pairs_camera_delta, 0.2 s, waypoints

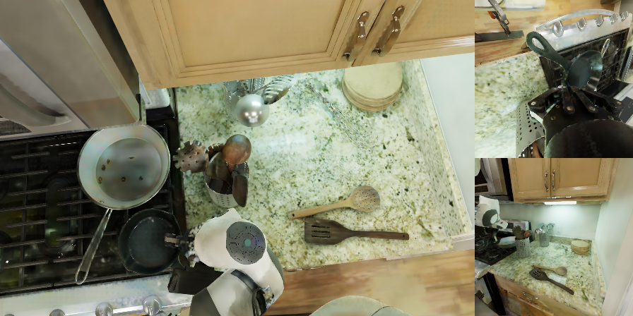R -137 210 909, -44 21 87, -88 -26 -39, 6. Camera 1104, -1 -31 -95

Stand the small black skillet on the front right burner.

position x=-17 y=+14 z=+29 rotation rx=+0.6 ry=-2.8 rz=-5.4 grip=-5
